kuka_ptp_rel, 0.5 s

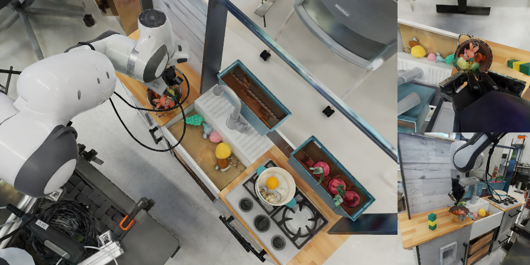R joints 4 63 7 -75 -13 136 11, 704 114 98, -2 -6 -100, -11 99 -6, 13. Camera 422 -280 1064, 22 19 -96, 66 -75 0

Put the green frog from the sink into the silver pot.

PTP_REL {A1 0.62, A2 3.59, A3 -0.63, A4 1.91, A5 -0.56, A6 1.79, A7 2.04}
GRIP(0.0)
